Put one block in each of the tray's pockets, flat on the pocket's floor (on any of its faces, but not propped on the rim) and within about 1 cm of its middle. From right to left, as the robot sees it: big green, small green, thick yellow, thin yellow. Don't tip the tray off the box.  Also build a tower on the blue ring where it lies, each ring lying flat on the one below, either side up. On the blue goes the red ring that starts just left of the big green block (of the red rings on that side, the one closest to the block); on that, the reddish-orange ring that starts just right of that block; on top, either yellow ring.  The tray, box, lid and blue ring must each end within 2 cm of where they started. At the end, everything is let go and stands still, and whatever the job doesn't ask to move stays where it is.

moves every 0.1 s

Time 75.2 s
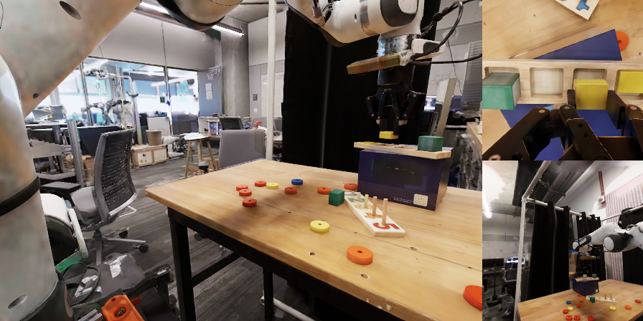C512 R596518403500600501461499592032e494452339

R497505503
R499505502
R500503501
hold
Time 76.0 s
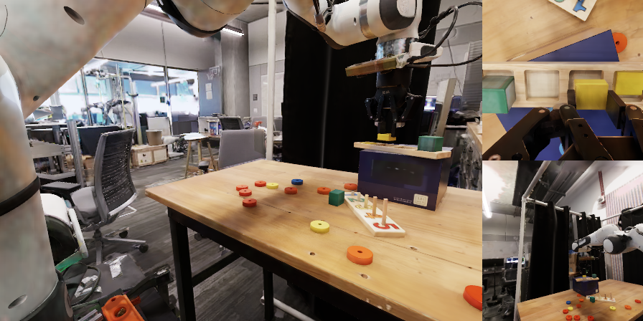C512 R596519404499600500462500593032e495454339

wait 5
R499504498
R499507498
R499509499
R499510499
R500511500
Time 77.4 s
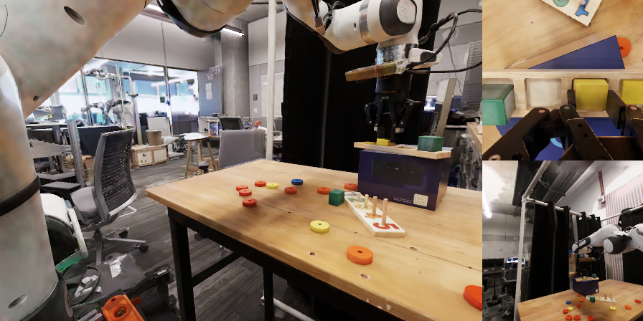C512 R595523403497600499462500593032e495454340

R503507502
R503506503
R503504503
R503503503
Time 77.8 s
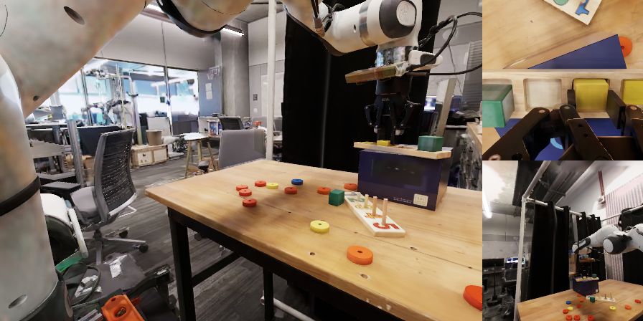C512 R595524403498600499462500593032e495454340

R502502502
hold
hold
hold
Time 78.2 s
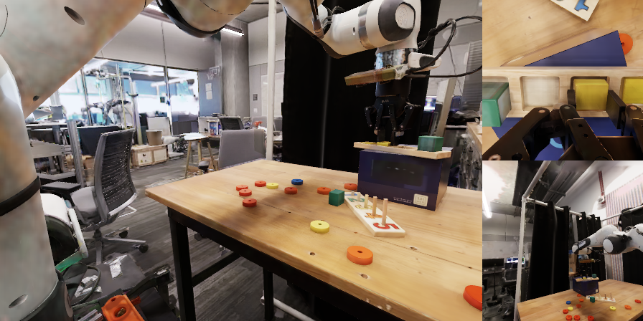C512 R596525404499600500462500593032e494454340

R499498499
R499498499
R499499499
hold
hold
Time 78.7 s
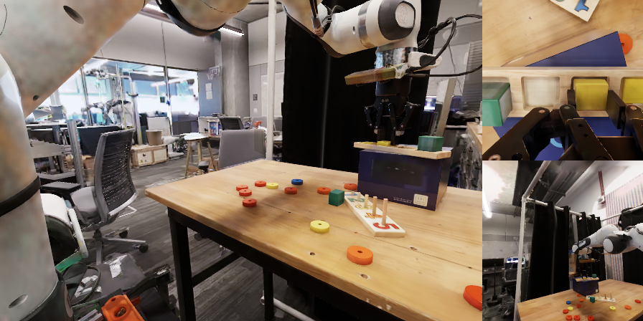C512 R596524404499600500462500593032e494454340

hold
hold
hold
R500499500500500500518
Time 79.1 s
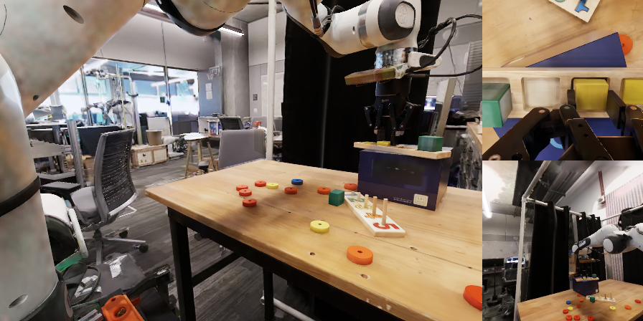C512 R596524404499600500462500593032e494453340

R500499500500500500518
R500498500500500500518
R500497500500500500512
R500487500
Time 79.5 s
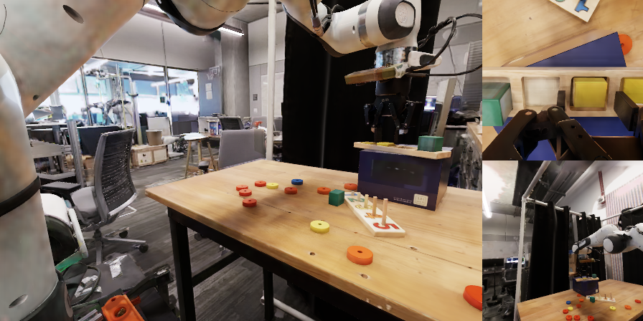C512 R596524404499600500462500593050e494453339

R499477500
R487473495499505500500
R475472489499509501500
R465481484499517501500
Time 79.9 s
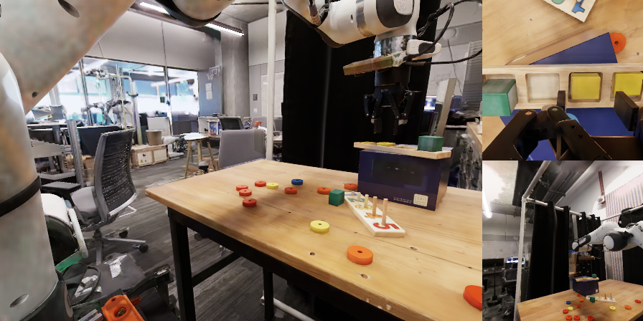C512 R594517403500600501466499594050e491449338

R458490482499523502500
R456499481499526501500
R456505480499528501500
R457509480499528500500
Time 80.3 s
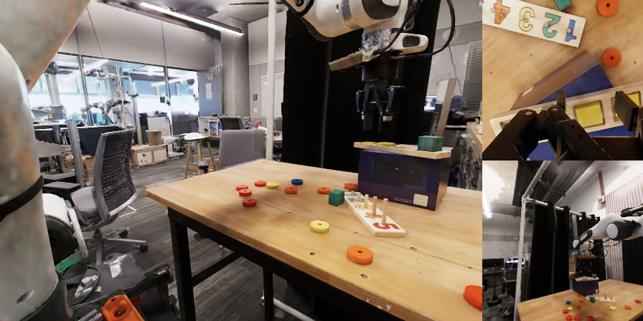C512 R583516399499600501489499599050e482438335

R458511480499528500500
R460513481499528499500
R462514482499528499500
R465516484499529499500
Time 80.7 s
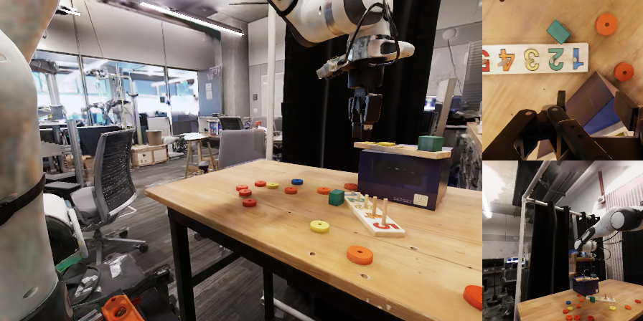C512 R572521394498600500516500599050e474430330

R468518485499529499500
R473522487499528499500
R477524489499528498500
R483527492499528498500
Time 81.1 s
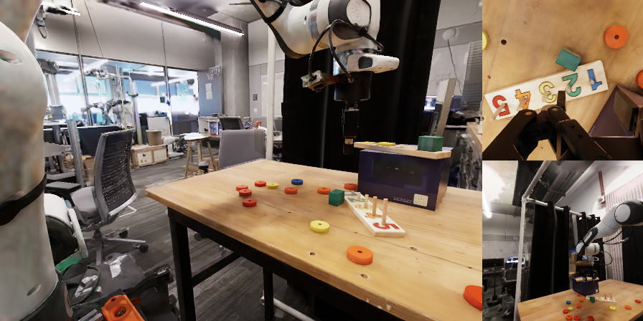C512 R563529390498600501542501591050e469426327

R486529494499529498500
R490528495499528498500
R494525497499525498500
R497519500499521498500
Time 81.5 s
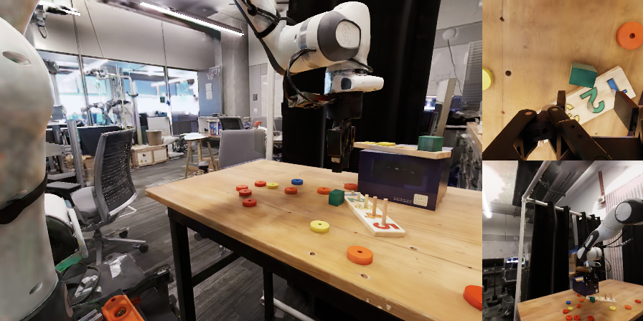C512 R559538388498600500563502578050e468425327

R500514502500516498500
R502511504500512498500
R504510505500509498500
R505509505500507499500
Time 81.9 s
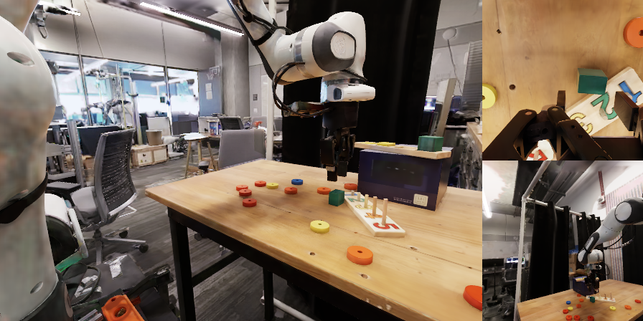C512 R557543387499600499570501571050e467425328

R506508506500507499500
R506508507500506499500
R507509508501506499500
R507508509501506499500
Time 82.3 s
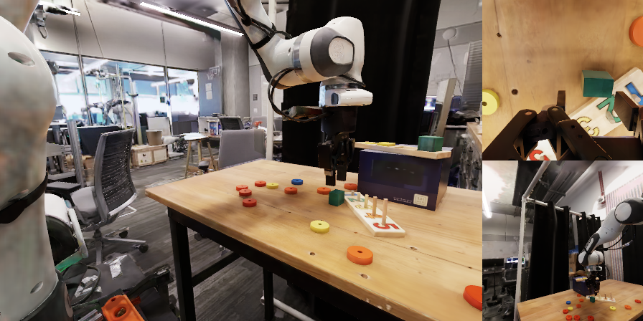C512 R556545386499600499572502569050e467426328

R508506509501505499500
R508503509501504499500
R508501510501504499500
R508500510500503499500
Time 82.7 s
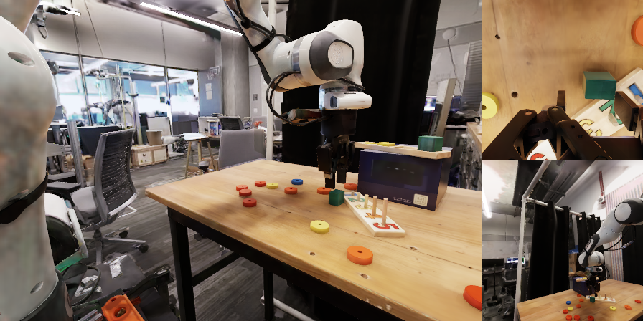C512 R556547386499600499573501568050e468426328

R509500510500503499500
R509500510500503499500
R509500509
R508500507
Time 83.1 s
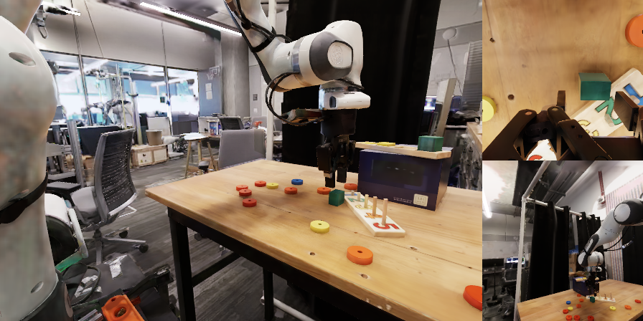C512 R557546387500600500575500566050e468426329

R506500505
R503500502
hold
hold
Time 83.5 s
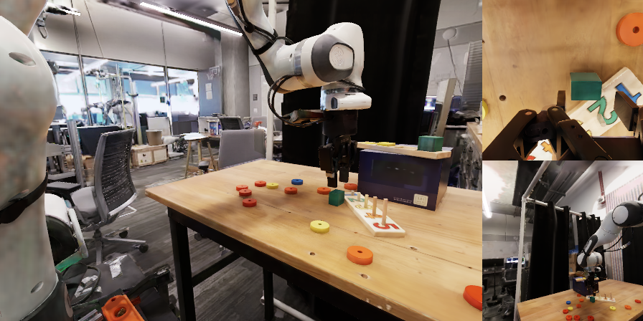C512 R558547388500600500575500566050e469427331

R498499498
R497498498
R497498499
R497499499
R498498499
R498498499
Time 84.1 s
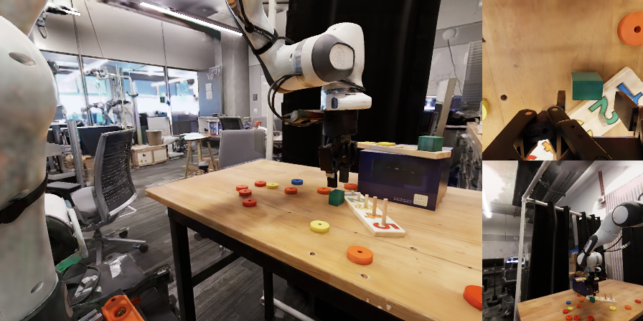C512 R558547388500600499575501566050e469427331

R498498499
R499498500
R499504500
R499508500
R499512500
R499515499
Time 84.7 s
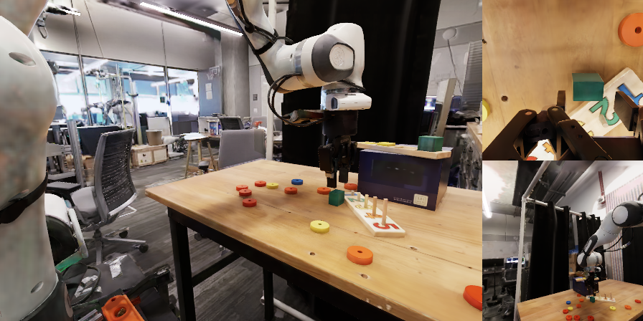C512 R558547388499600499576501566050e469428331

R500517499
R500518500
R501517501
R502516502
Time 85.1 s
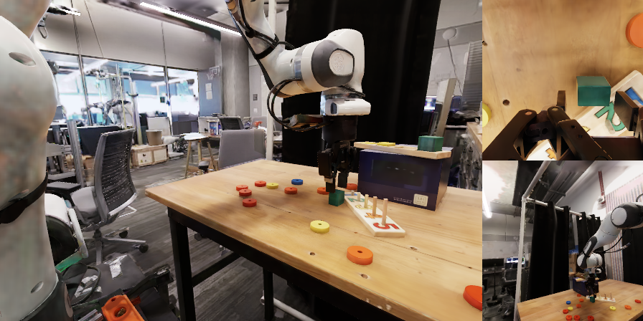C512 R557550387498600498576503565050e470428332

R503513502502498498500
R503511502502498498500
R503509502502498498500
R503508502502498498500
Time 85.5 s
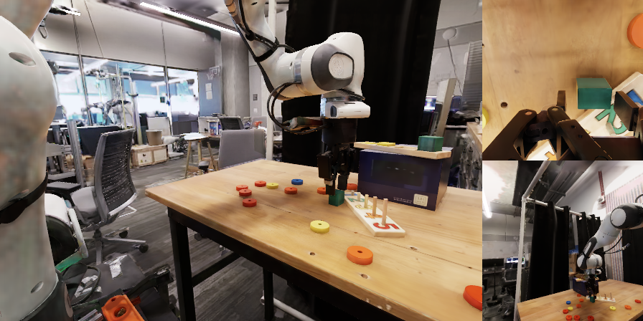C512 R557551388498600498576503565050e470429332

R503507502502498498500
R502507502502498498500
R502507501
R501505500
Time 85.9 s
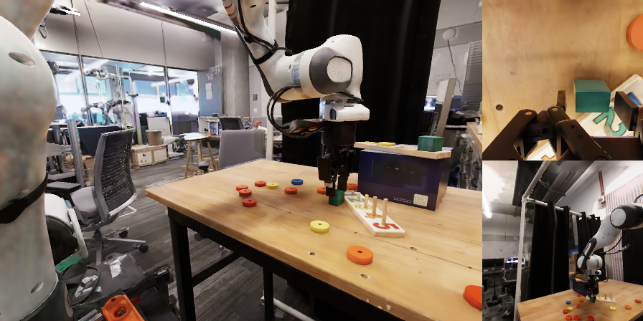C512 R558553388500600500575500566050e470429333

R501502499
hold
hold
hold
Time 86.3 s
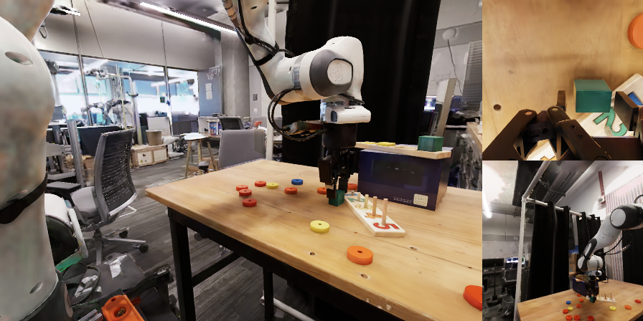C512 R558554388500600500575500566050e470429333

hold
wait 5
R500498501500500500460
R500498501500500500460
R500499500500500500460
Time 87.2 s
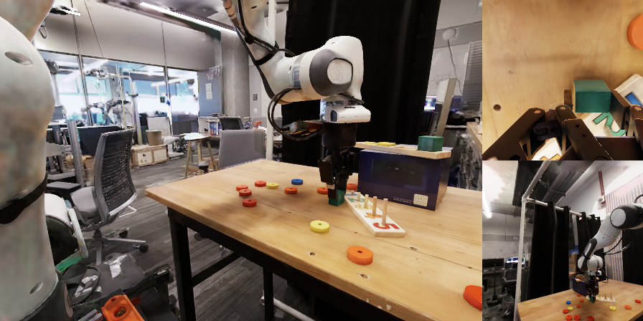C512 R558553388500600500575500566036e470429332

R500499500500500500462
R499500500500500501466
R499501500500500501466
R499501500499500501466
R500501499
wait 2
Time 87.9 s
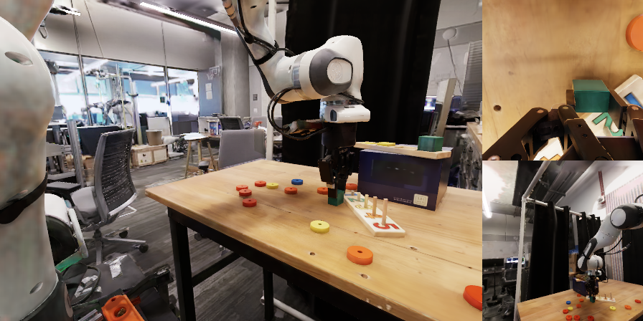C512 R558553388500600500575500566034e470429332

hold
R501488500
R501476500
R505461500499494499490
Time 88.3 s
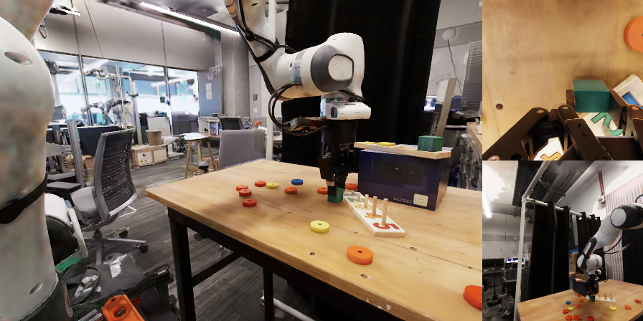C512 R558550389499600500575501567034e470429332

R508450498499489499490
R513446496497482499490
R517447495496478499490
R522451495496475499490
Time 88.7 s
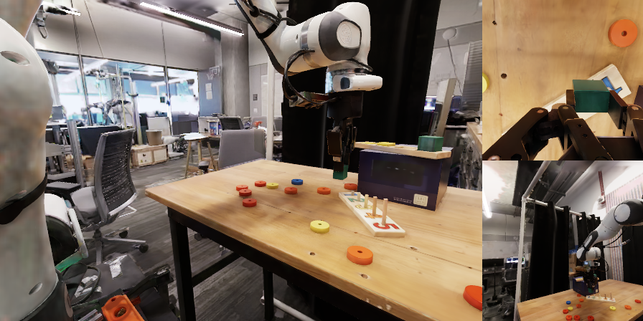C512 R561535389498600499562501578034e469426328

R524455497495474499490
R527458498495474499490
R528459499495473499490
R532462501495473499490
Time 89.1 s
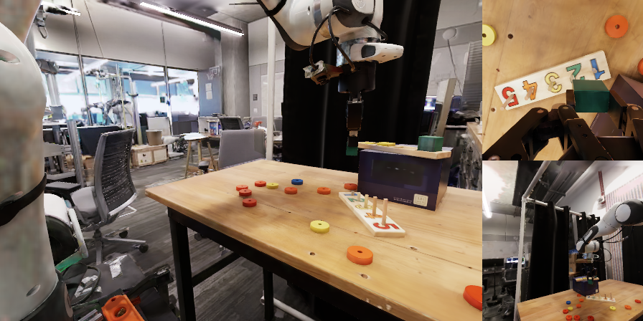C512 R567521389498600497539503592034e470426327

R535464502494473499490
R539468503494474499490
R542471504493474498490
R547476505493474498490
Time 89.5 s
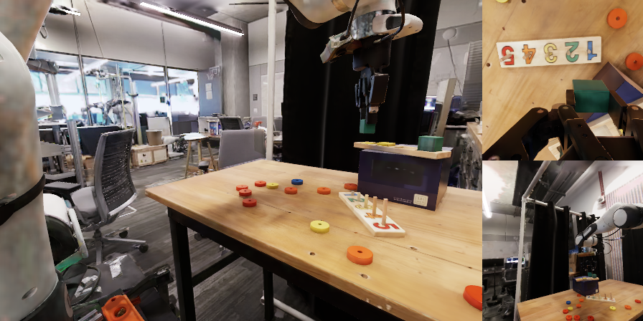C512 R575509389499600495514505599034e474429329

R551480505493473498490
R555489506493473498490
R558496507493474498490
R546503506494481498490
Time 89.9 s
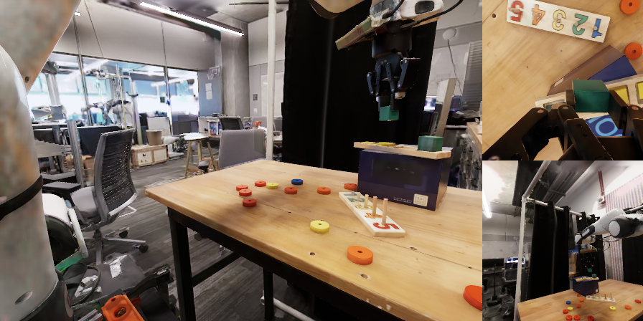C512 R588503389501600492487508599034e483437333

R541513507494483498490
R535519507495484498490
R531520507495484498490
R524516506496488498490
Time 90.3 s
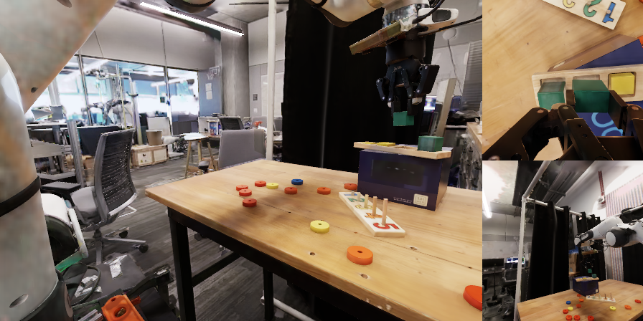C512 R596507390502600490472510595034e491446336

R517516504496491498490
R511515504497494498490
R508515503497495498490
R507514502497496497490
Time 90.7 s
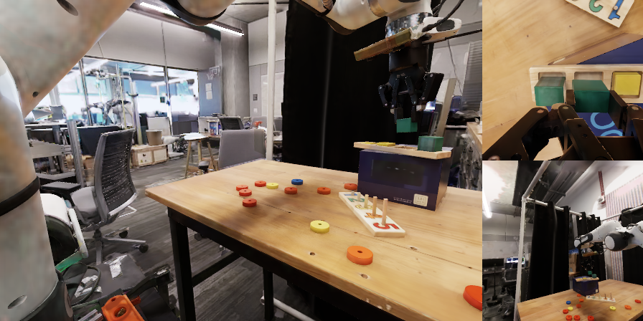C512 R598510391502599489466510593034e493450337

R507514502497496497490
R508515502497497496490
R508516503498497496490
R507516502498497496490
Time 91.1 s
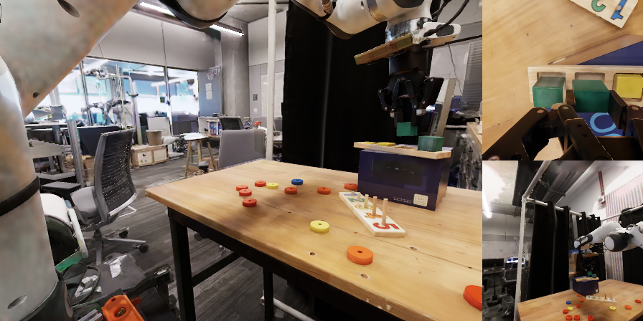C512 R599513391502599489464511593034e494451337

R506513502498497496490
R505510501498498496490
R505508501498498496490
R505506501498499497490
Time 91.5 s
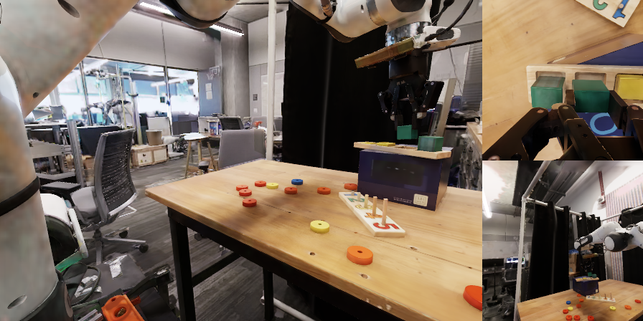C512 R599514391502599489463511592034e494451337

R504506501498499497490
R504506501498499497490
R504506502498499497490
R502505501
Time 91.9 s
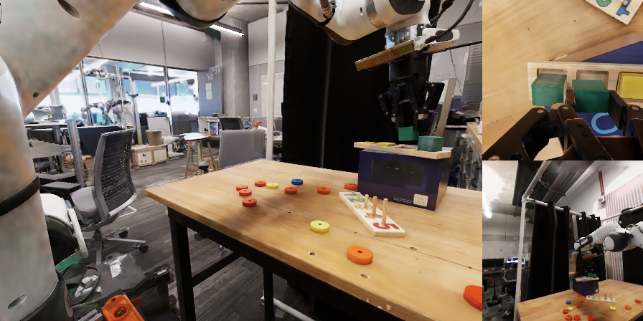C512 R600515391504599488462513592034e494451337

R500502501
hold
hold
hold
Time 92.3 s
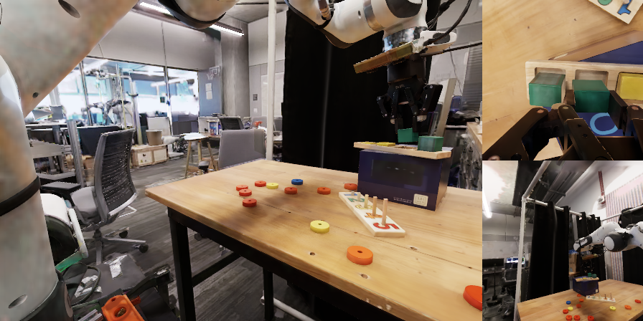C512 R600516391505599487461514591034e493451338

R500498499
R500498499
hold
hold
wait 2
